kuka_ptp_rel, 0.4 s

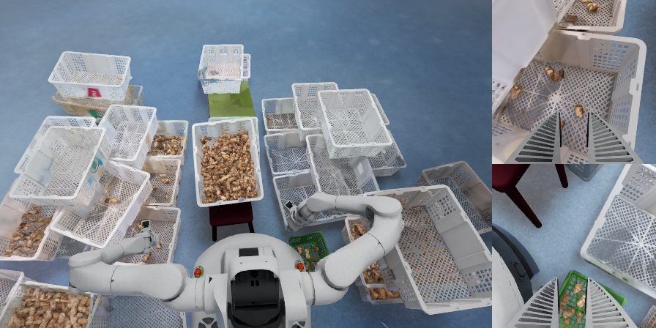R joints 46 -64 -134 -120 106 -42 -32, 374 -241 298, 13 4 -99, 58 -81 4, 43. L joints -52 87 160 -103 -100 7 28, 368 536 236, 35 22 -91, 16 -97 -17, 41. Camera -90 25 1659, 54 -2 -84, -5 -100 0

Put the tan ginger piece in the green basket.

R: PTP_REL {A1 6.63, A2 6.48, A3 8.47, A4 -0.33, A5 2.04, A6 -14.18, A7 5.45}
R: GRIP(44.7)
L: GRIP(42.8)
